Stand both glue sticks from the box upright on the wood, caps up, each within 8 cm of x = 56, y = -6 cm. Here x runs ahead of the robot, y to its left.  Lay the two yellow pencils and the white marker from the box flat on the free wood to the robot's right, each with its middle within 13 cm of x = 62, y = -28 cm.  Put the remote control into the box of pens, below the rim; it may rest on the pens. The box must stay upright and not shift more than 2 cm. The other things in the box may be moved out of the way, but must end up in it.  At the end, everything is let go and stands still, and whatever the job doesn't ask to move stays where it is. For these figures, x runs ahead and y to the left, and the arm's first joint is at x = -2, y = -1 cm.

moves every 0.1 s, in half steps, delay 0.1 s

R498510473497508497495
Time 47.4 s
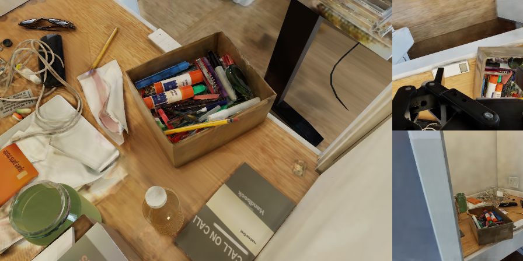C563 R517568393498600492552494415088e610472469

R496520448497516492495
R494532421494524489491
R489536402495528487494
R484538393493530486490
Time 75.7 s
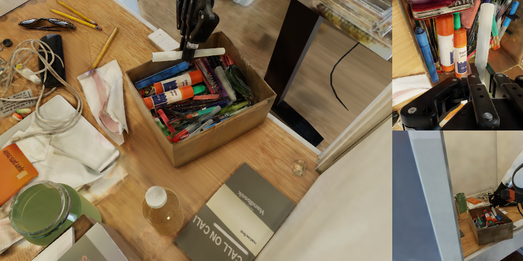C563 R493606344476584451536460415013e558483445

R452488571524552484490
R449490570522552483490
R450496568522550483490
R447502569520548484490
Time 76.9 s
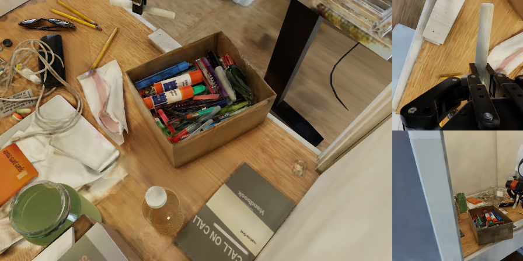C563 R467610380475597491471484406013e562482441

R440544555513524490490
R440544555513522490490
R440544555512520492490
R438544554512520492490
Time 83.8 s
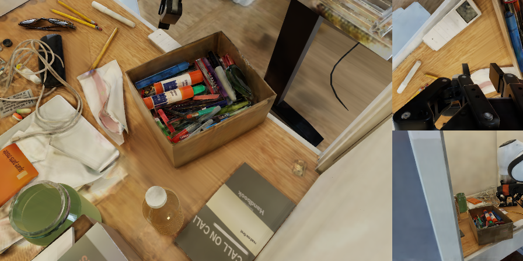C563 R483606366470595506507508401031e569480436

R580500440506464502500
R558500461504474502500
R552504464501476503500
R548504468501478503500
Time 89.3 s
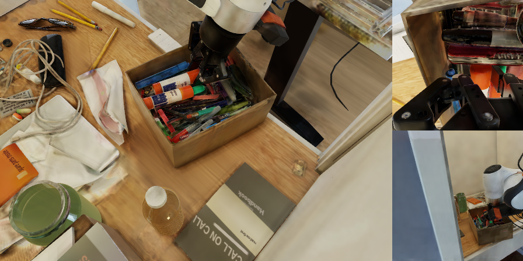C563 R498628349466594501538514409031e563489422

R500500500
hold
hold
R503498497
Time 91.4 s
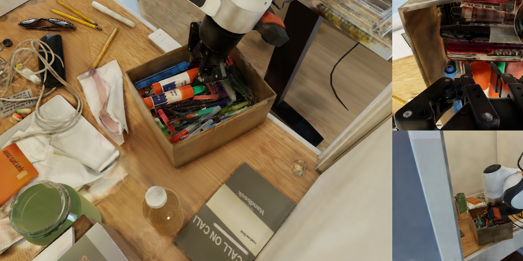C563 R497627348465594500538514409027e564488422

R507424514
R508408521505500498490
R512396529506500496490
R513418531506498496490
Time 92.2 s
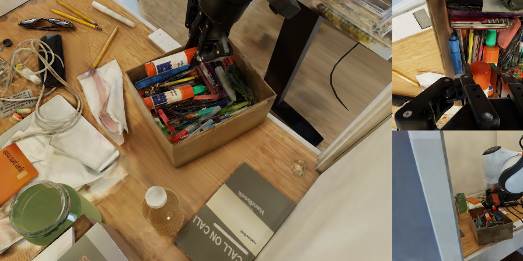C563 R497610346464593498538513408027e570482429

R511494524506500496490
R507490520
R505490513
R503492508
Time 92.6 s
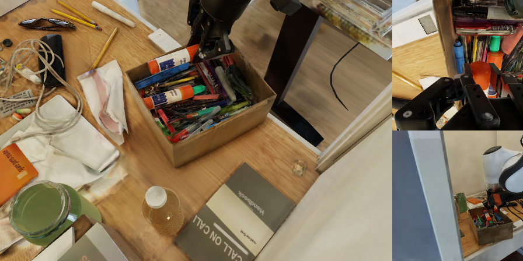C563 R498610349466594500538514409027e571481430

R503496503
hold
hold
R499502497
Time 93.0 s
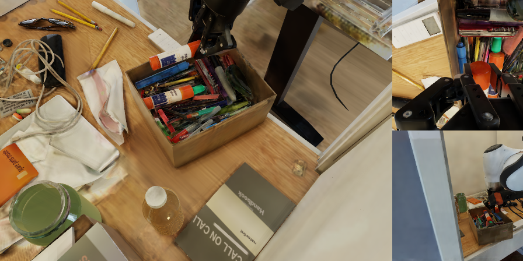C563 R499609350466594501538515409027e572481431

R497502497
R497502497
R497502497
R497502497
R497502497
R497502497
R490498502496506494490
R482494507493512486490
R470492515486520477490
R460490518482524471490
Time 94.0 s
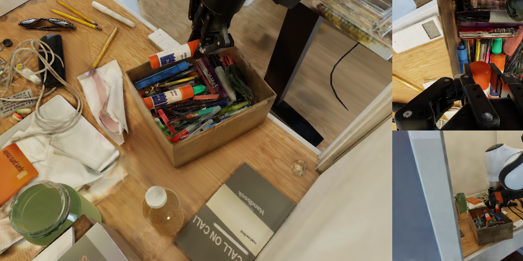C563 R498609351470595500535511407027e571481431

R457490519481528468490
R456492516479528467490
R460496513480530465490
R460500511478530465490
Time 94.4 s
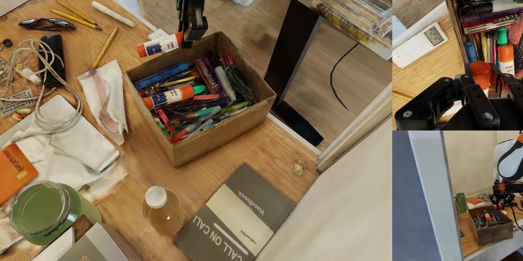C563 R492607356488599492519494402027e568481435

R459504509479530463490
R458506506479530463490
R460506503479532463490
R463506500479532463490
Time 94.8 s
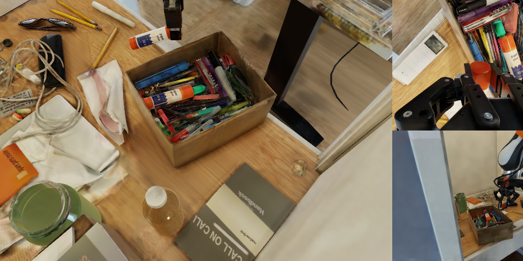C563 R488607359503598483502483402027e564482437

R467508497477532462490
R469508496477532462490
R472508495477532462490
R475508494478532460490
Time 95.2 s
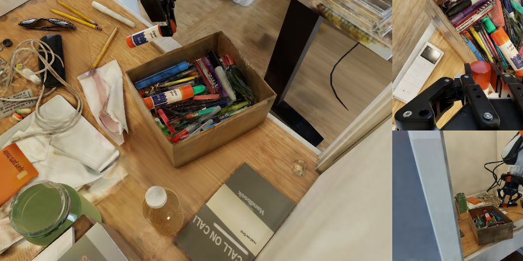C563 R485607361517594470481473406027e558484439

R480510491478532460490
R482510490478532460490
R484512491477534462490
R484510491477534462490
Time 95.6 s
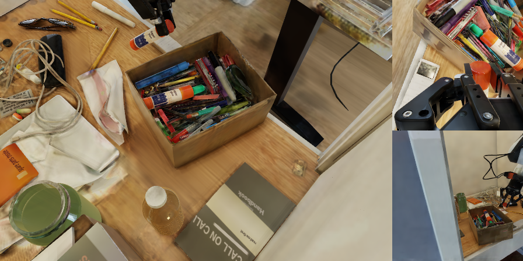C563 R484607360529584454457468415027e552488442

R486510492477534462490
R485510494480532461490
R485510494480534461490
R485512494478534460490
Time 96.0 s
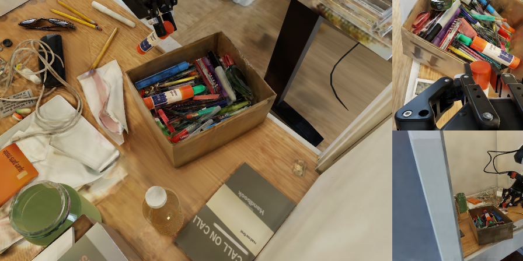C563 R484607360534573441441468426027e548490445

R487512495479536458490
R486512496479536456490
R488512497481536457490
R490512498481536457490
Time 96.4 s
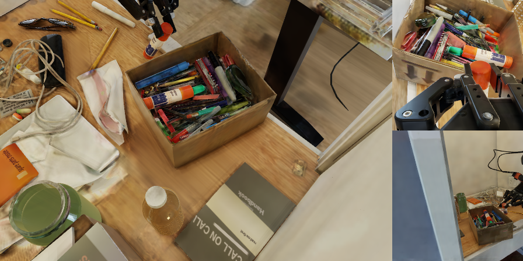C563 R484608359536558427424473441027e544493448

R492514499482536455490
R495514502482536455490
R498516504482534455490
R499516506482534455490
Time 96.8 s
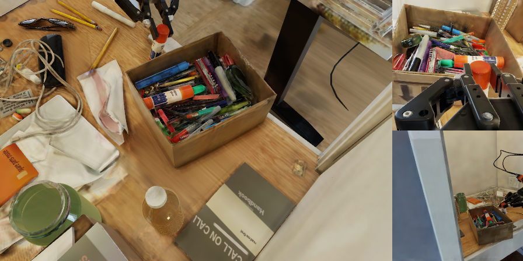C563 R482608358532542415411482458027e540497451

R501520507485530459490
R503526508487526464490
R505536509492518473490
R507540509496510479490
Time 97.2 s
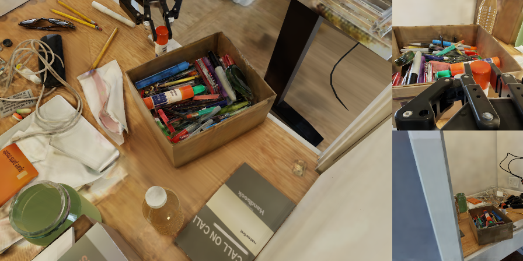C563 R482609358525529408404493472027e537500454

R508542508500506485490
R506532507500504489490
R504530506501504492490
R501530507501502494490
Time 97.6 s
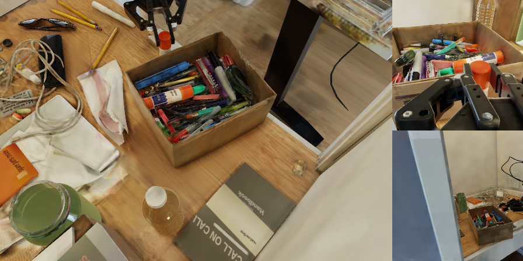C563 R483613358524527407403498475027e535502455

R501532509502502494490
R501534509502502494490
R500536511
R498534510
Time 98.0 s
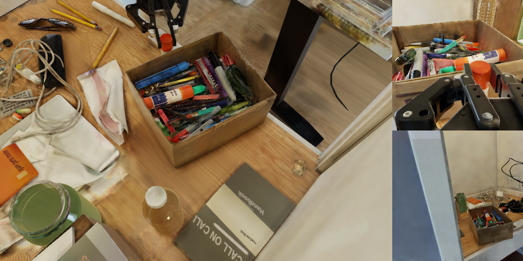C563 R484614358524526406403499475027e534503455

R496534509
R496530509
R494528508
R492524508
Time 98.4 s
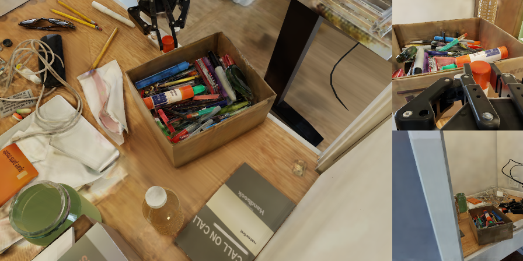C563 R484615359524526406403499475027e533504455

R492524508
R492524509
R492524508
R492522508
R493518506
R497512503
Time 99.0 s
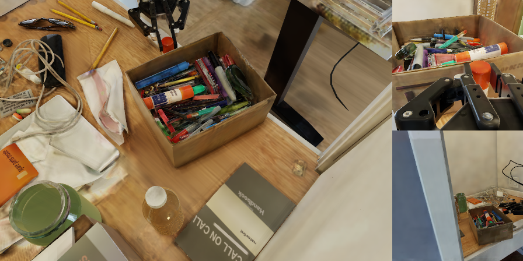C563 R484618360523526406403500476027e533505455

R497506501
hold
hold
hold
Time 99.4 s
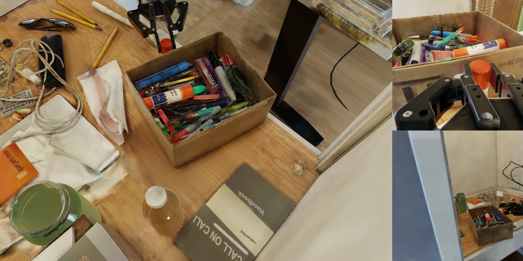C563 R483619360523526406403500476027e532506456

R504498500
R504498500
R504500500
R504498500
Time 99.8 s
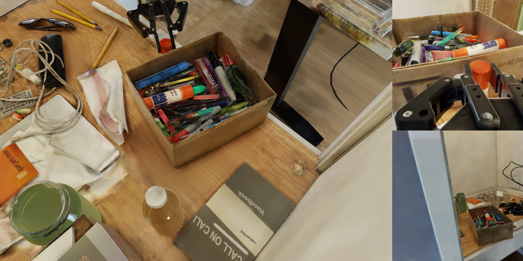C563 R483619360523526406403501476027e532506455

hold
hold
hold
hold
R501498503500500500528
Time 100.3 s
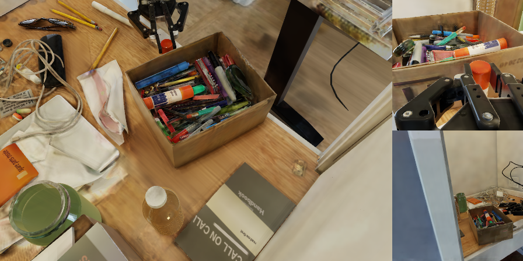C563 R483619359524526407403501476027e532506455

R501498503500500500528
R501498503500500500528
R502498501500500500519
R502500501500500500511
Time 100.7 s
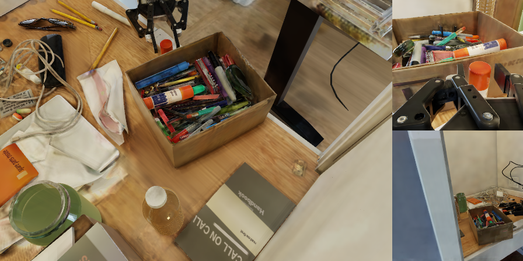C563 R483618359524527407403501476048e532506455

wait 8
R501496503
R501490503
R499480506
R499472508
R499454513
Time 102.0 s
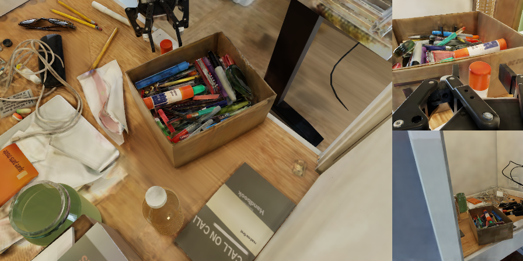C563 R483618360523527407403501476054e533505455

R499440517
R504436517503494508500
R509436515506488516500
R514448508511480526500
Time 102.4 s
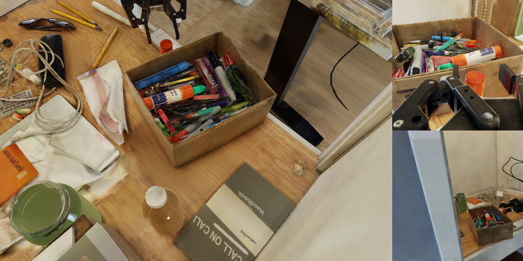C563 R482612361524529407403499475054e536501455

R520462500515474532500
R521476492517472537493
R520486489517470542493
R516492487518470545493
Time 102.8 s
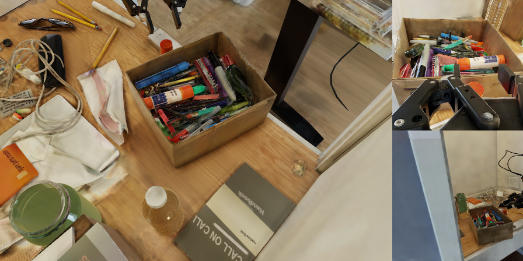C563 R484606361530540413408487463050e541495453

R515494491517470546500
R512494492517470546500
R511492494517470546500
R513494495517470546500
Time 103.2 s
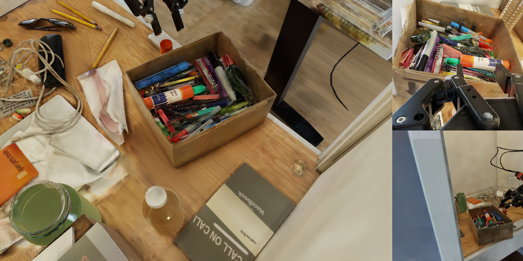C563 R486605358533554423419473447045e546491449

R516494494517470546500
R517496492517468546494
R518498493517468546494
R518500493517468546495
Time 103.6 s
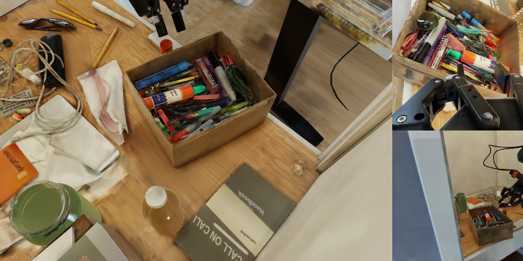C563 R488604356530568433435463433041e552487445

R518504493517468546500
R519506491518468545500
R519506491518468545500
R520508489518468545500
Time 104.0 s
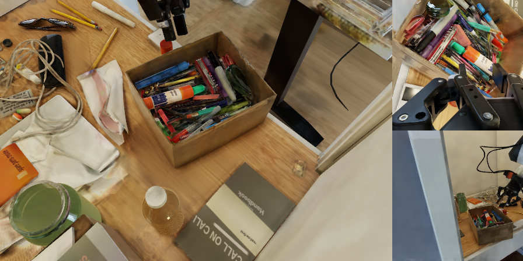C563 R490604354523580445455458421039e558484442

R520510489518466545500
R520510489518466545500
R520510489518466545500
R519510491519468543500
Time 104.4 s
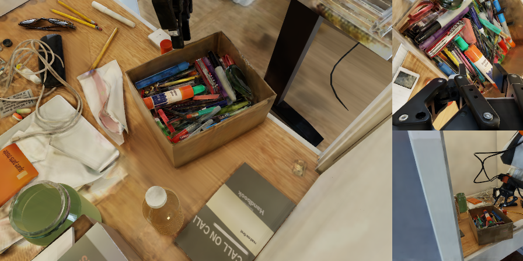C563 R493605350510590457481459411039e563482439

R519510491519468543500
R519510491520470541500
R519508491520470541500
R519508491520470541500
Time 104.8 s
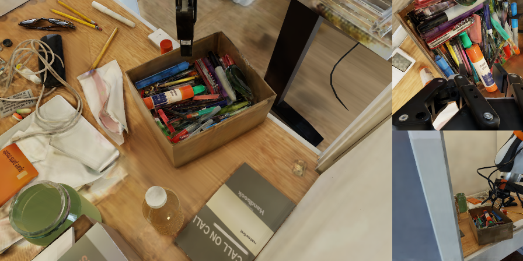C563 R495607348497594466501466406039e567481437

R518508488518470540500
R518508488518470540500
R519510486518472540500
R514508493512480529500
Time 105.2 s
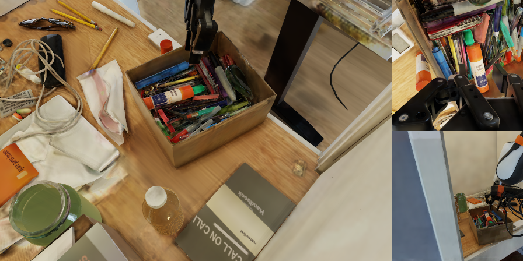C563 R497607345481595474522478405039e570480434

R514506493510482524500
R511506494510482524500
R509506493513480525500
R513508490513480525500
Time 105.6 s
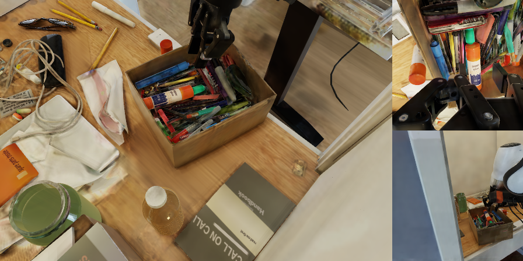C563 R499608343470593477534488407039e573480431

R514508487513480525500
R509508489509484519500
R504506491506490511500
R499506493502494505500
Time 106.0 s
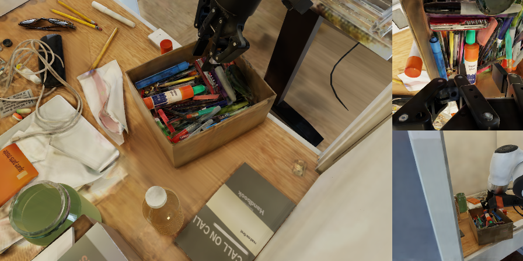C563 R502608342461590480542498409039e575480429

R493506495
R493506495
R493506495
R496506494
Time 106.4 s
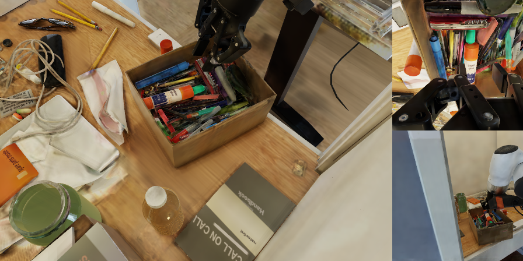C563 R502608342460589480543499410039e576480429

R496508494
R496508494
R496506494
R495506496
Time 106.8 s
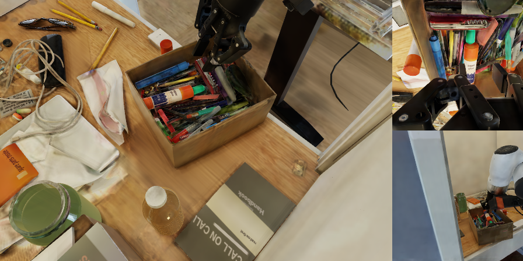C563 R502609342460589479544499410039e576480429

R495504496
R496502498
hold
hold
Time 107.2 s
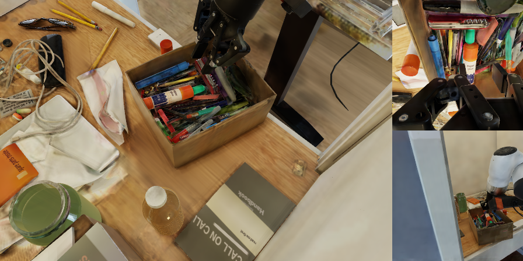C563 R501609341460589479544499410039e575481427

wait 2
R489522495
R478546491
R468566484
R465574481
R470566479
